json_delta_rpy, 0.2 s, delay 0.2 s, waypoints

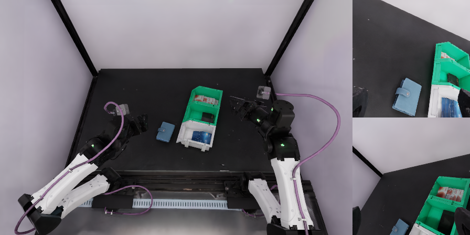R 262 -221 357, 84 48 -24, 30 -79 -53, 87. L 237 187 249, 84 -23 -48, 1 -90 45, 87. Camera -182 -3 965, 51 3 -86, 2 -100 -2

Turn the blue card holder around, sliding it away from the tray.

{"left": {"position": {"x": 17.4, "y": -12.3, "z": -33.0}, "rotation": {"roll": -2.1, "pitch": 14.4, "yaw": 16.9}}}
